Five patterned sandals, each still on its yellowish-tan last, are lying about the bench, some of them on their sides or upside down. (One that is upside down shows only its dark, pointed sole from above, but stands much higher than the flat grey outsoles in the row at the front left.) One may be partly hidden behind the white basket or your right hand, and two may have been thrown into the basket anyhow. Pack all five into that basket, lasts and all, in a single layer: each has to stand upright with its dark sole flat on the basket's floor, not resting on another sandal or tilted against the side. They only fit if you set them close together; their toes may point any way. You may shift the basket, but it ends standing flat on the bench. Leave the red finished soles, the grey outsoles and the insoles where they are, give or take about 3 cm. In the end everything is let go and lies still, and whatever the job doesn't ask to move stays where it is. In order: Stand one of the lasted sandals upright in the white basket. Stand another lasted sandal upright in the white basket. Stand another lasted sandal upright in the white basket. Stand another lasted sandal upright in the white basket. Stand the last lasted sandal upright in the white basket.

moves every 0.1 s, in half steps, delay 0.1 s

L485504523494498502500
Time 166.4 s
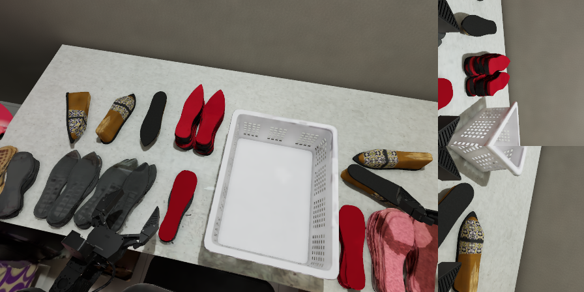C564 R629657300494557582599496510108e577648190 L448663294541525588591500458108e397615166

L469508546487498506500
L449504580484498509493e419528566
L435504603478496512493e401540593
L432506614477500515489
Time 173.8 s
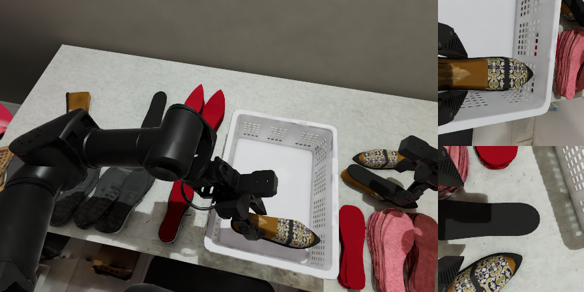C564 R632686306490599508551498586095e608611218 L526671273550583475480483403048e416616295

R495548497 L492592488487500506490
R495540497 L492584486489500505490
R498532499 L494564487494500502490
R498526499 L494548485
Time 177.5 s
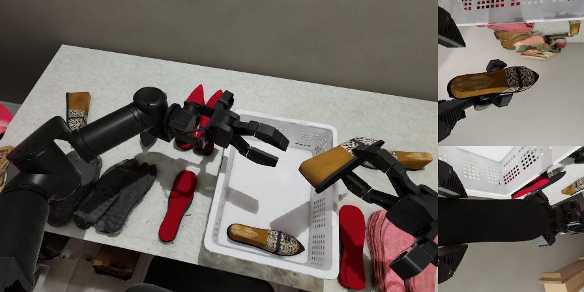C564 R565627305439511578505402518069e616579184 L537626306590502457506401510077e412619293

R461510500524488504490
R484502502511494503490
R497498503
R502496501
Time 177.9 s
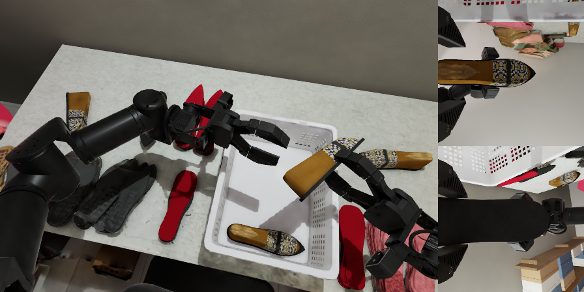C564 R561628305435505576506401511069e616586187 L537626306591502458507401510077e411619292

R501492502
R501492502
R501494502
R502494501
R502496501
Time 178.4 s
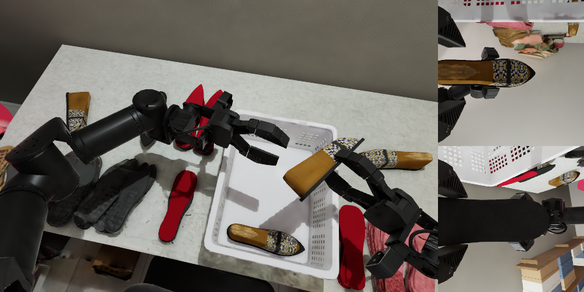C564 R561628305435504576507401511069e616586187 L537626306591502458507401510077e411619292

R501496502
hold
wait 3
L522500488
L545502475499500498500
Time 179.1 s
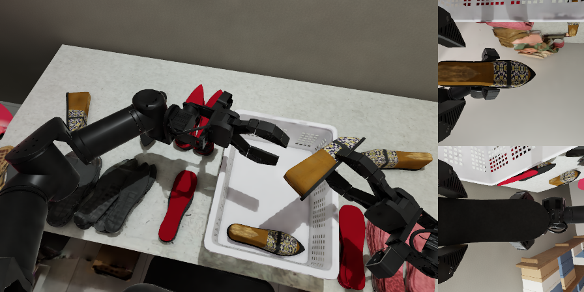C564 R561628305435504576507401511069e616586187 L538626306591502459507401510077e412620292

L560500463
L560502463
L552502469
L543502474
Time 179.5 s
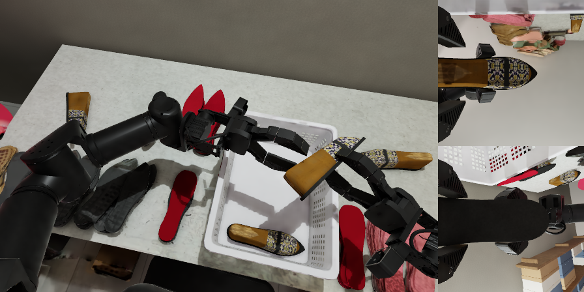C564 R561628305435504576507401511069e616586187 L550626300591501458506401510077e417622292

L523502485500500500460
L511500493500500500460e509514494
L501502498500500500460e505512495
L501498498499500498460
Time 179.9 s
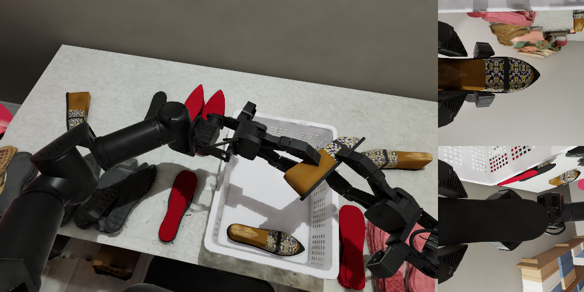C564 R561628305435504576506401511069e616586187 L552627298591502458507401510049e419623292

L501498498499500498460
L501498498499500498460
L501498498499500498460
hold
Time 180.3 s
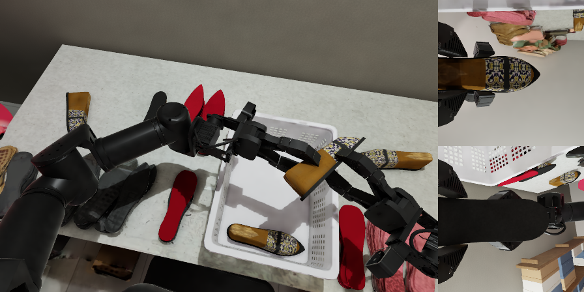C564 R561628305435504576506401511069e616586187 L552627298591501458506401510049e419624291

hold
hold
hold
R500500500500500500524
R500500500500500500524
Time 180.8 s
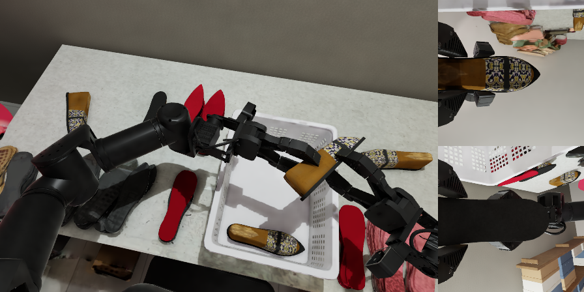C564 R561627305435503576507401510075e616586187 L553626298591501458505401510049e420624291

R499502498500500500522
R501508498499500498510
R501508498
R502508499
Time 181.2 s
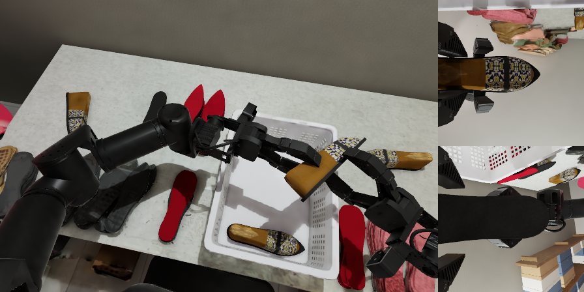C564 R561627305435503576507401510092e616586187 L553626298591500458505401510049e420624291

R502506499
R502504499
R517502479 L494506500511506503490
R535500459 L488512495520510505490
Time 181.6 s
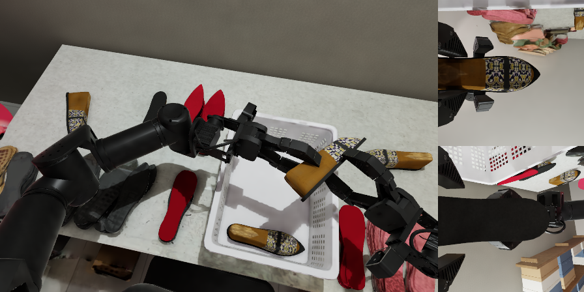C564 R563627302435503576507401510092e616582185 L552628297590504456507400505049e421622293

R568506446493506496500 L482514495535516507490
R591512440485510492500 L478520489544522509490
R602526480472522481500 L477518492548524508490
R599538523462530475500 L476520490550524507490
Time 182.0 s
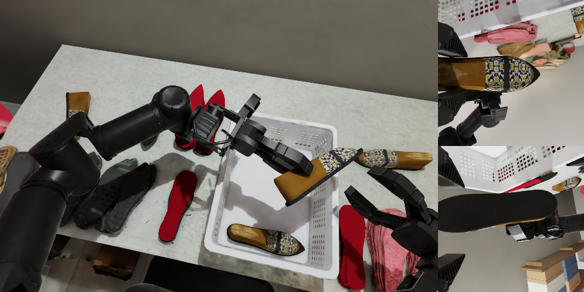C564 R578631295442517580501402521092e615573181 L547633295582523448512404476049e423616296

R590534542460530474500 L475516490550524509490
R589532544460530474500 L476512488552524509490
R589528544462530473500 L477512484552526507490
R587530545462530473500 L476514482550526507490
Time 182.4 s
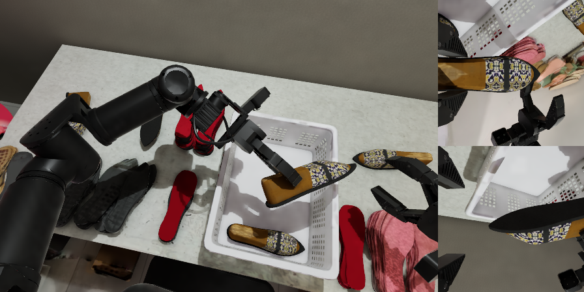C564 R598640303468551580491415551092e614567180 L541639293570549448511420440049e424608299

R585530547460530476500 L474516482550526509490
R580528549463530477500 L474518482552526509490
R581526553462530475500e518594543 L474522482552526509490
R576524552465528477500 L472524483550528509490
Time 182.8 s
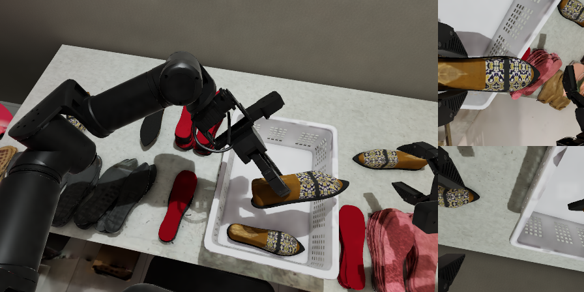C564 R620650312502581559490441580092e615580187 L535645290556573461501453412049e424601301

R542508538483518490500 L484512488528516505490e493462506
R543510542483520490500 L484512488531516506490e493458506
R577520545469526477500 L474524497546520510490
R567524563469528479495 L473524487548524510490
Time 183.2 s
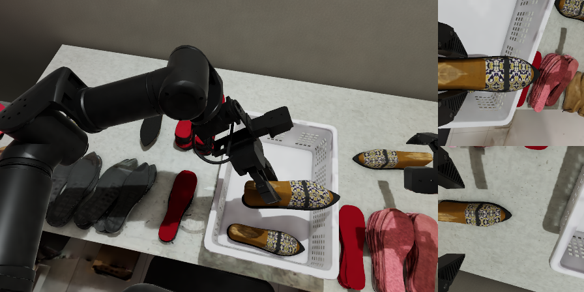C564 R632655316519589541497458591092e614599200 L531648289548584474493474404049e424595302

R566516561469528479495 L477522484546524508490
R550510544477520485500 L482518488535518507490e503460503
R532506535485512492500 L491510488524514504490e503458503
R521500515492508494500 L496506501513506503490
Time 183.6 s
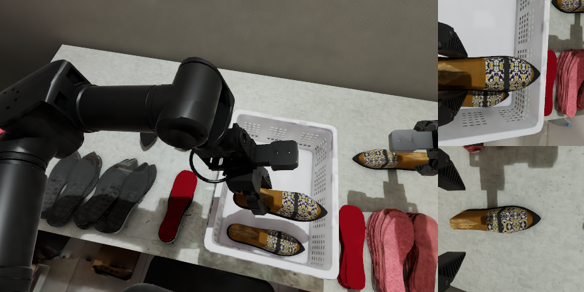C564 R644659324535591520508476597087e607609222 L528651286542590490480499402049e425589303

R503498510 L499502502
R497496505
R499498502
hold
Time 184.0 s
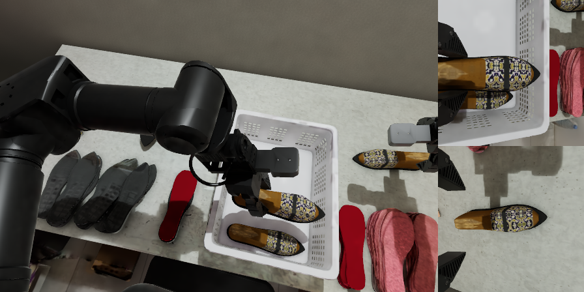C564 R644659325536591520508476597087e605609226 L528652287541591491479500402049e425589303

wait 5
R501520504501498502500 L499532502496500501490
R504540507 L499562502494500502490
R506576509499500504500 L495594497488498503490
R508598512500498506500 L495606497486498504490
R508612512498498507500 L493608498488498503490
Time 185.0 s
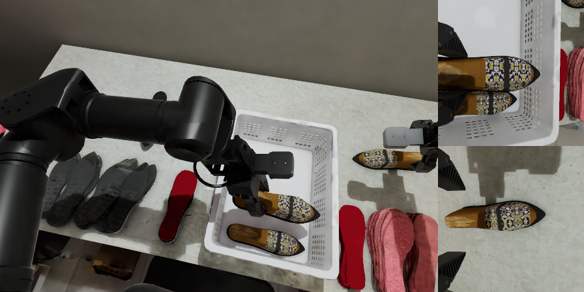C564 R646674329533592522507475596087e602611230 L528670288540590487480494402049e425596302

R508614514 L495602497490500503490
R502594516 L496590495492500502490
R500576515 L496584495
R501552512 L498562492
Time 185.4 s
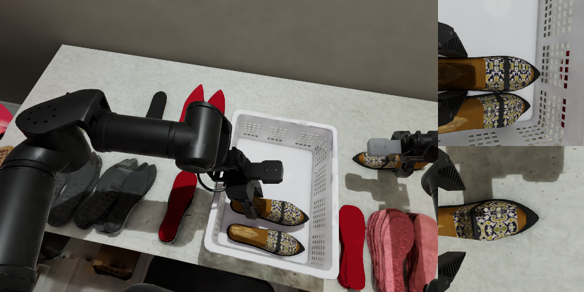C564 R646690332532592521507475597087e597613236 L528685289540590484480491402049e425603301

R500540506 L498548492
R501518504500500500460 L500524494498500501514e500522494
R500508500500500500460 L500510494498500501509e499516496
R502500499500500500460 L503498495498500499507
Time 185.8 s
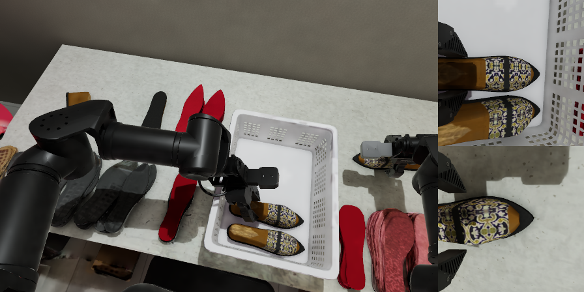C564 R646695333532592521508475597063e594614240 L528691288539590484481491402055e425607299

R501502498500500500460
R499502498500500500460
R499502498500500500460
R499500498500500500460
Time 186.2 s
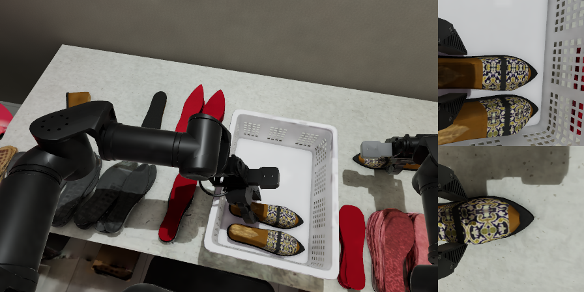C564 R646695333532592521508475597061e594614240 L528691288539590483480490402057e425608299

R499500498
R502502499
R502502499
hold
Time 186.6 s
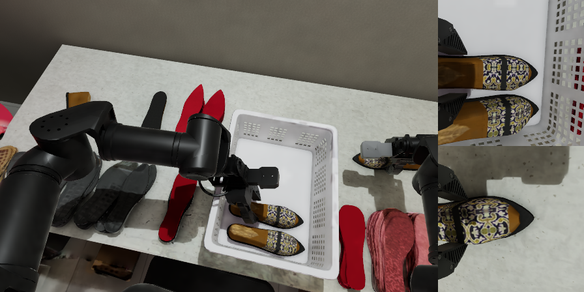C564 R646695333532592521507475597061e594614240 L528691288539590483480490402057e425608299

hold
hold
R499472498 L500472500
R499446498 L500444500
R502398506 L500400508
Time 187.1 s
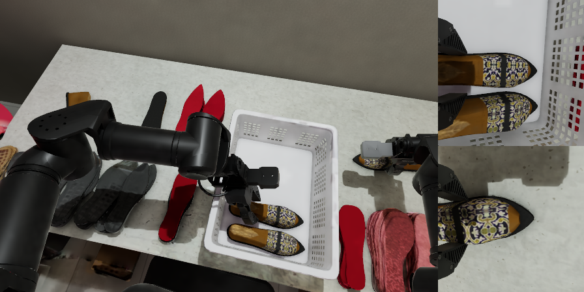C564 R646691332532593520508477597061e596613238 L527686287539590482480489403057e424605300

R498370509 L499376511
R472362512504502499490 L473378538502484501500
R444368513 L444396561504470505500e453460503
R406394513504500499490 L417430585502458508508
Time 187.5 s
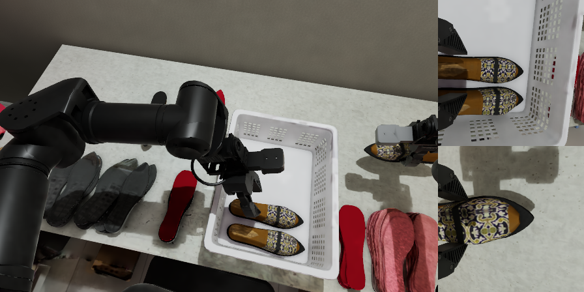C564 R640667332532593518510477597061e601610234 L521664292538591486491488401057e419597301

R391414511 L411450593500452506508
R378426510501502498490 L399468600498448509511
R377428511 L399470600501450510507e426454481
R367438514503500497490 L396482599501450510509e430456478
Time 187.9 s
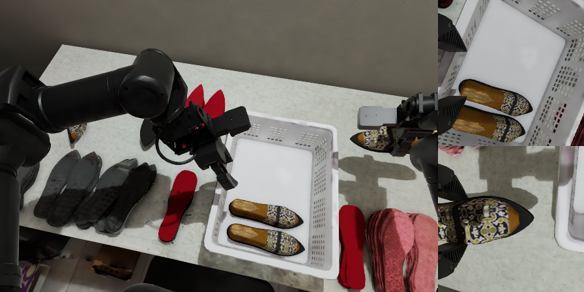C564 R618653332533593517513478597061e601609235 L502656310536593498526488404067e405591298

R366448512503502497490 L395494599501448510506
R362464511501502498490 L392512598499448511508
R370468509500502492490 L394518597499448511505
R370480511502500491490 L395530593497448511508
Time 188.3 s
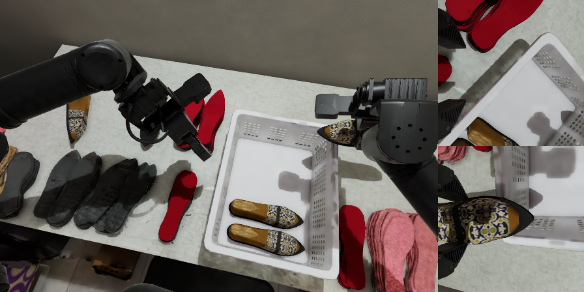C564 R590648332534593515517478596061e597600243 L481656330528595510559490420076e393587294

R364490510502500493490 L394536591497450511506
R365506508 L396546589497450511509
R366512510500500494490 L398548588498450509507
R372520508501502496490e404470568 L399556584498452509509
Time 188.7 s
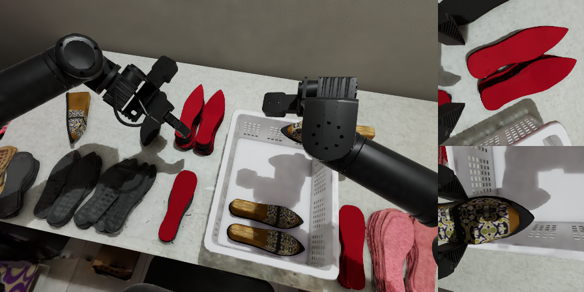C564 R560651333537592514519478596061e583590258 L458665350516597517586495449085e389588291

R378520509501502496490 L398560582496452509506
R411514508 L405562576496454509508
R437510505 L409560575496456509506
R472502505e467482515 L434548553498468507505
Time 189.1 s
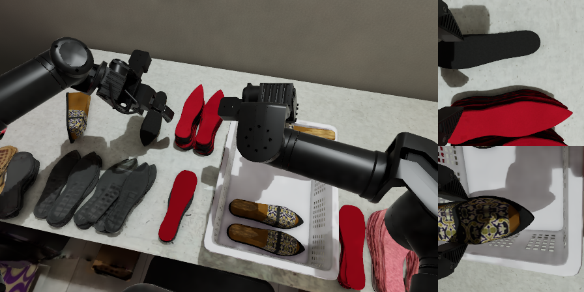C564 R544655333538592513520478596061e570587266 L440676366505598519598499478094e390592291

R489498505e482474509 L452534538498478507500e519522509
R500488508 L478518517499490504500e512518505
R500490506 L495506505
R499492504
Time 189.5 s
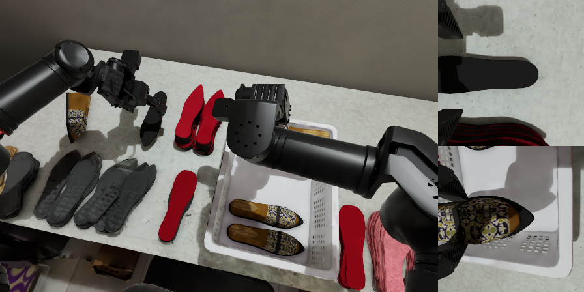C564 R543655333538591513519478596061e568585267 L436680369502598519599501485095e392594293

R499492504
R499494504
R499498502
hold
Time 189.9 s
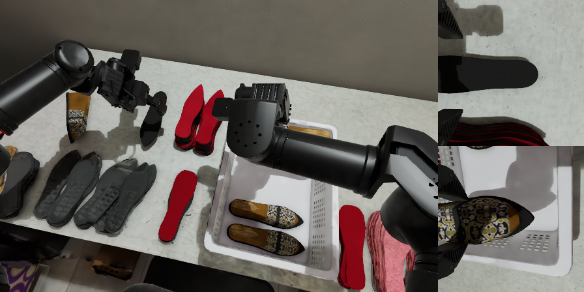C564 R543654334538591514519477596061e568587266 L436680369502598519599501485095e392594292

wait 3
R502528508506502498490 L501510498
R506558513510502499490 L501522498499500498500
R506594507511502501490 L503540495
R508610508513504501490 L501550496499500496500
R509614502511504501490 L502554493
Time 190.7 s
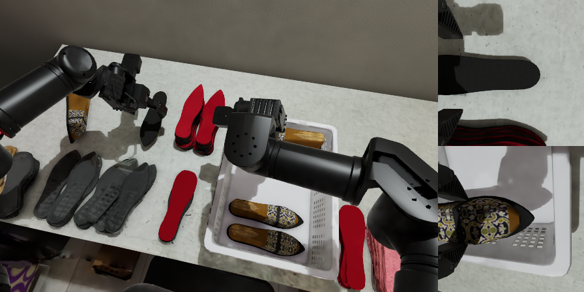C564 R545668338539589524520467592061e567597265 L436686369504598519599499485095e392596292

R503608497508502500490 L499554496
R499594498506500500490 L501546496
R500586500 L499540496
R501566502 L499530498
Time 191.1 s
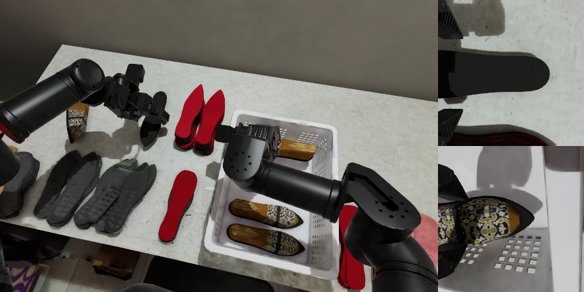C564 R545686339540587529519461590061e564611262 L436695369504598519599499485095e394599293

R501548502 L501524498
R500526500500502500514 L501514498498500501460
R499514496500502500509e494520491 L499508498498500501460
R499504498500500500507e498514492 L499504498500500500460
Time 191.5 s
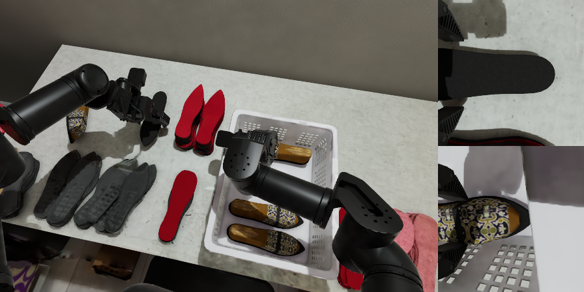C564 R546691341540587530520460590067e562617260 L436697369504598518599499485072e395601293

R500510492 L499502498500500500460
R500506494 L501502498500500500460
R503506495 L501502498500500500460
R501504496 L499502498500500500460
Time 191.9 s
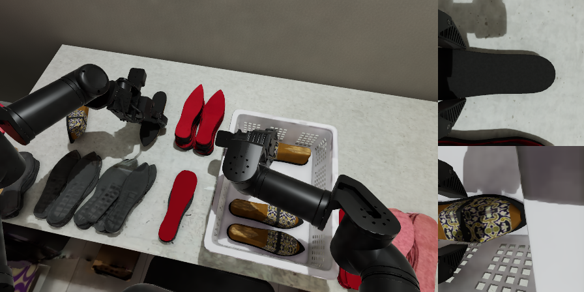C564 R545692340540587529520461590068e562618259 L436697369503598518599499485071e395601293

R501504498
hold
hold
hold
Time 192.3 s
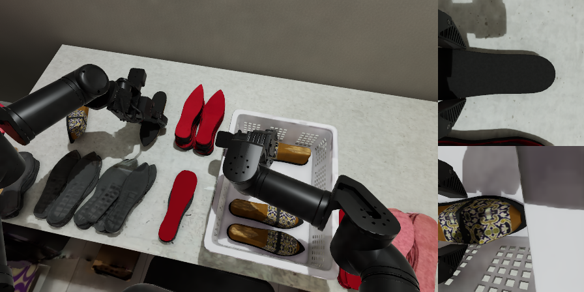C564 R545692339540587528520462590068e563616260 L436697368503598518599499485071e394600292

hold
R499474498 L500474500
R499448496 L502446499
R498406499 L516406491499506488490
R497380497 L534384480495510474490
R490372492516484504500 L554396456491516459490
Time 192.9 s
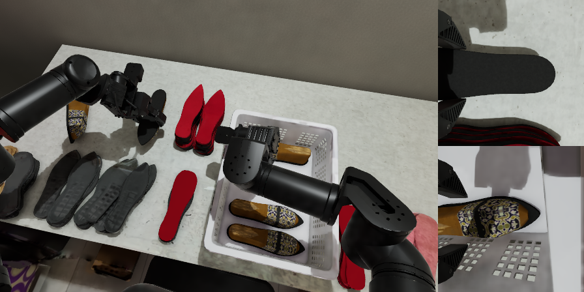C564 R545678337539588527521463591068e568610260 L439684364512598513598491482071e390597291

R481378484525470508500e587450478 L570416439488520449490
R475418468528460511500 L570430429485522446490
R466446466530454512500 L570432429485522446490
R465468456529452515500 L569432427483520447490
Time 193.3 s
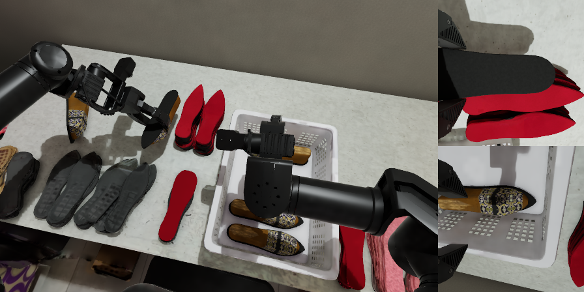C564 R540658334523581553500445584068e584605252 L454670349549587498583453471071e384594287

R465470456529452515500e591562380 L571432427483522447490
R467470455531454516505e585550365 L571432427485522444490
R469472455529454517505 L571432427485522444490e493526489
R471470454529454515506 L569434425483522447490
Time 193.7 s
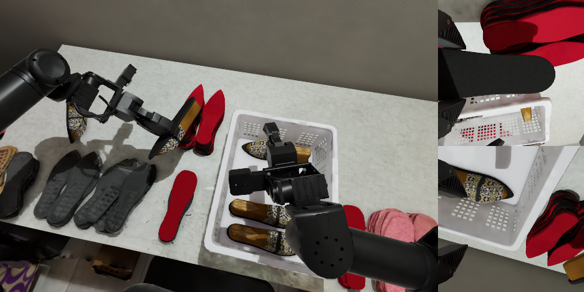C564 R530650326488564576478424561072e603610226 L470656331579556476548418468071e382598285

R474466457531456514500 L572432422483522445490
R476468457528456513500 L574432424485522444490
R476468459528454513500 L572434422485522444490
R479466462530456512500 L571436425483522447490
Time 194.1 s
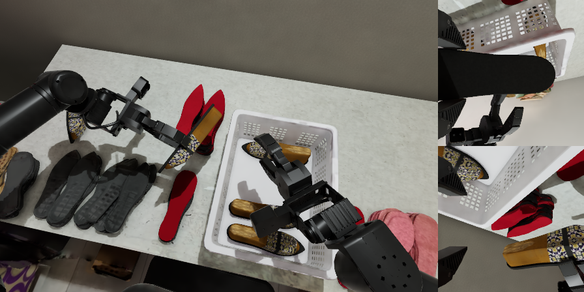C564 R523643318458546579471411536074e612605208 L482644317589522460512404474071e383604284

R482470465530458512500 L565442428484522450490
R478470465530456512500 L550454447490516463490
R478470467532456512500 L536466463493510473490
R479468470530458510505 L517478487498504486490
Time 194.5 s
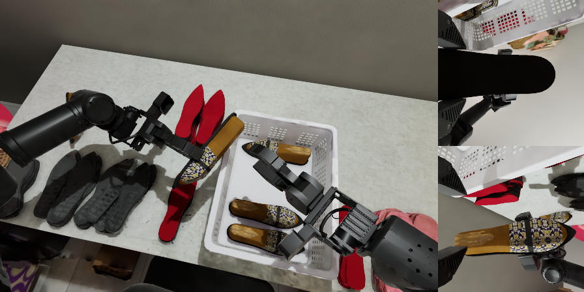C564 R516635308427520566474403501075e615599202 L492636305585494449483403484071e387610285

R478470473528460511505 L507488496
R481474482521470509505 L501490504
R487484491514480506500 L501490504
R493488496509490504500e494516510 L502490506
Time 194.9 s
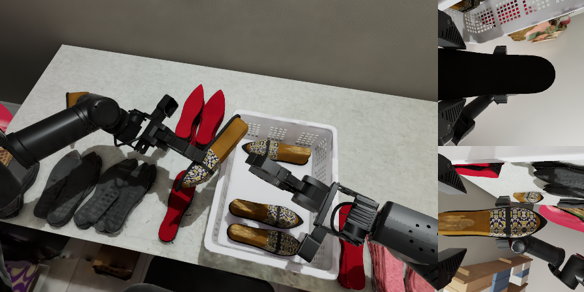C564 R513631304415508552481403484079e614601205 L493635304585493448482403484071e387611285

R498496501e496512501 L502490506
R498500501 L501494504
L501496502
R496498501
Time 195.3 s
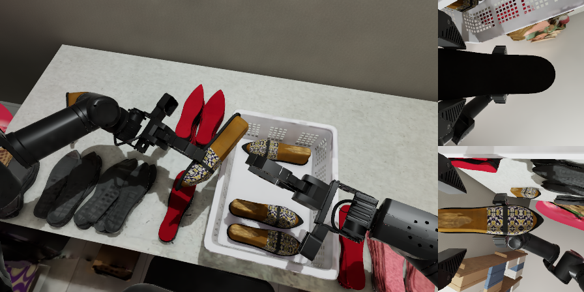C564 R513630305415507552481403483080e614602205 L493635304585493448482403483071e387610285

hold
hold
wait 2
R477502513
R455504525
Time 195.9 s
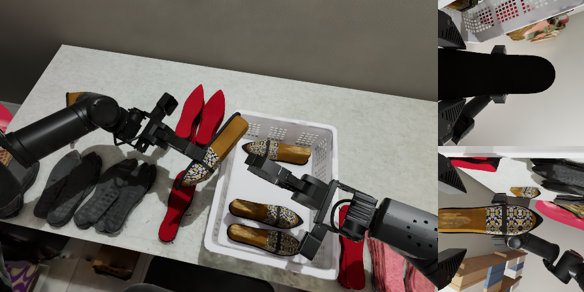C564 R512631306415508552481403483080e613604208 L493634304585493448481403483071e387610285

R440502529
R440504531
R450504528
R459502524
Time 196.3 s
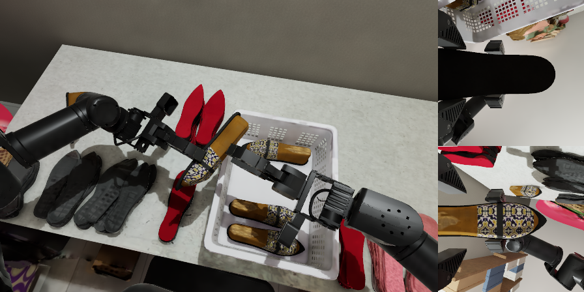C564 R500631312415507552481403483080e610609214 L493634304585493448481403483071e387610285

R477502515500502500460
R491500505500502500460
R498502499500500500460
R499500496500498500460
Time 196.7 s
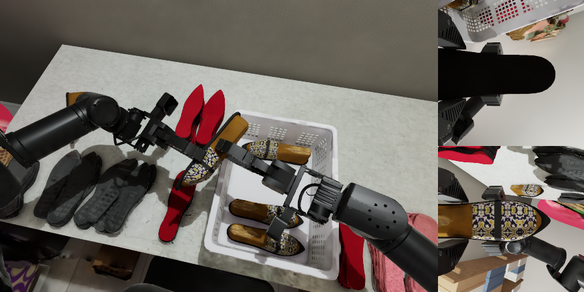C564 R498632314415507553481403483053e608611218 L493634304585493448481403483071e387610285

R497500497501498502460
R497500497501500502460
R497500497498500501460
hold
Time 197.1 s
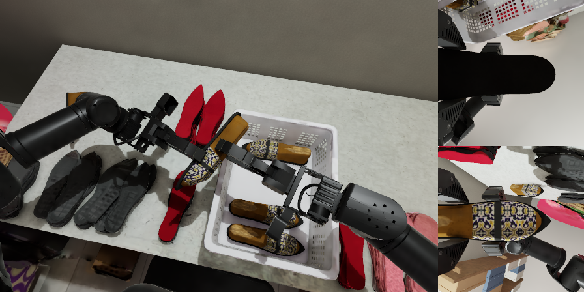C564 R498632314415507553481403483053e608611218 L493634304585493448482403483071e387610285

hold
hold
hold
L501502502500500500524
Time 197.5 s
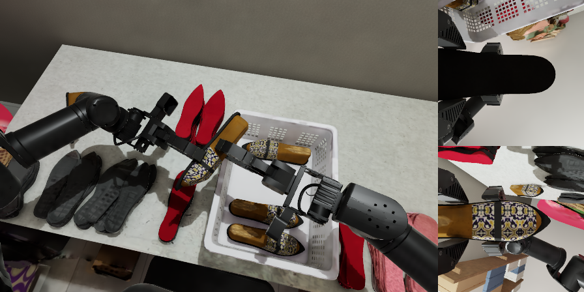C564 R498632314415507553481403483053e608611218 L493634304585493448481403483071e387610285

L501502502500500500524
L501502502500500500522
R506496509 L498502499498500501511
R506496507
